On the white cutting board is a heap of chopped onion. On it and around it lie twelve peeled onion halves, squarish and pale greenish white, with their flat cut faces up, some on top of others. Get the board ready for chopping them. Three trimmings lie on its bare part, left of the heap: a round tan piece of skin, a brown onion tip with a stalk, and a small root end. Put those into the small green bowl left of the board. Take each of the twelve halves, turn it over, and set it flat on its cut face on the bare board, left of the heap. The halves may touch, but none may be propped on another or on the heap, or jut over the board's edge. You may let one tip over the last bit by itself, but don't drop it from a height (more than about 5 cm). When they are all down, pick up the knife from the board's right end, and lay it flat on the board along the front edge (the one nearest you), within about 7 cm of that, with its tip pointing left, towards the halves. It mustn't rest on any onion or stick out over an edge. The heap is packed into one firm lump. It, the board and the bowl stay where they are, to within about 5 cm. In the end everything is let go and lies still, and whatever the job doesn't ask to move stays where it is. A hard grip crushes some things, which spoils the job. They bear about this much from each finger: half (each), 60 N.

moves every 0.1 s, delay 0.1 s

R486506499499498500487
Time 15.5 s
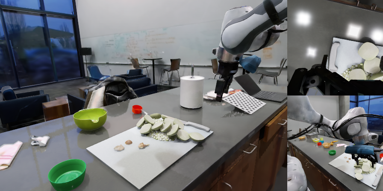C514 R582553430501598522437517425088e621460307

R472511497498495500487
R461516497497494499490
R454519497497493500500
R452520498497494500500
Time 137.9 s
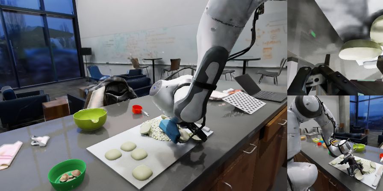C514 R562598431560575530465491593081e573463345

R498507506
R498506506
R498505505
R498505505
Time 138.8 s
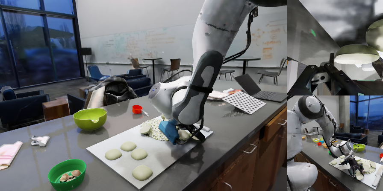C514 R561600433561574530466490594064e570465346

R500500500499499500484
R500500500499499500484
R500500500499499500484
hold
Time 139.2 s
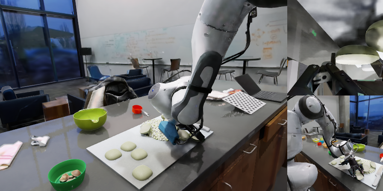C514 R561600433561574529466491594064e569465346

hold
hold
hold
R497487497499500501490
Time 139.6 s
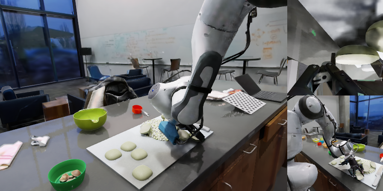C514 R561600433561574529466491594064e570465346

R495474495498499503490
R491459491495498508490
R488446487492498512490
R488437481489497516490
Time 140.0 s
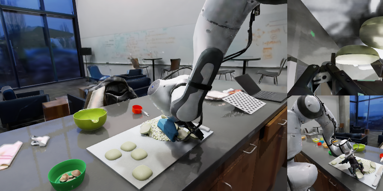C514 R558594433557577528464492593064e576462345

R489434477487497519490
R496451478490497515490
R502469481493499510490
R506487482495499505490
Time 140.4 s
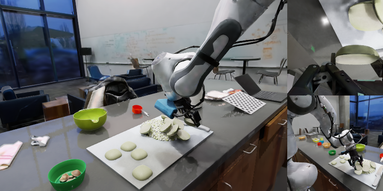C514 R553578432543587523462495592064e592457342

R507498483496500501490
R507501485
R506500488
R504498490
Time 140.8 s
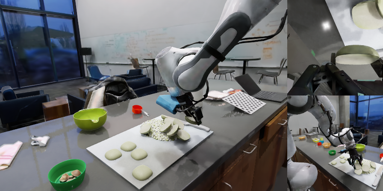C514 R555579429542588521462497592064e597457341

R502497493
R501497496
R500498498
hold
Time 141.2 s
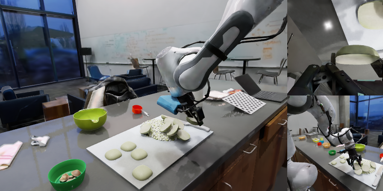C514 R555578427542588520462498592064e599457341

hold
hold
hold
hold
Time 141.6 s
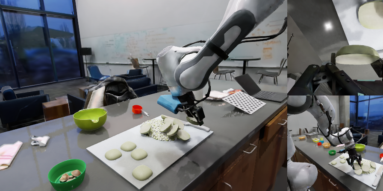C514 R555578427542589520462498592064e599456341

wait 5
R485500501498500505490
R469500500496500510490
R460499501494499514490
R453498503493497516490
